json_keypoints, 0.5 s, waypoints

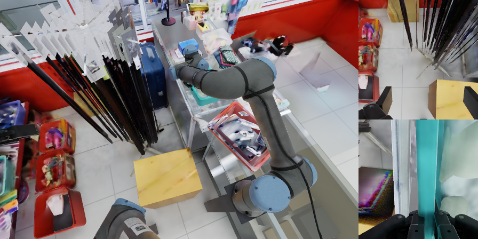R 762 -356 84, -17 -5 -98, 4 -100 4, 9. L 378 359 622, 50 -1 -87, -1 -100 0, 88. Camera 55 12 1046, 45 -17 -87, -35 -94 0
{"right": {"points": [781.8, -351.0, 201.7, 760.9, -341.9, 83.0, 762.2, -370.9, 84.1]}, "left": {"points": [318.3, 359.8, 725.8, 377.3, 304.8, 622.0, 378.8, 412.4, 621.6]}}

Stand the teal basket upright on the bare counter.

{"right": {"points": [782.4, -349.0, 200.7, 760.6, -324.2, 80.9, 763.5, -388.7, 84.4]}, "left": {"points": [326.3, 317.3, 703.5, 374.2, 259.0, 596.0, 386.0, 365.2, 596.8]}}
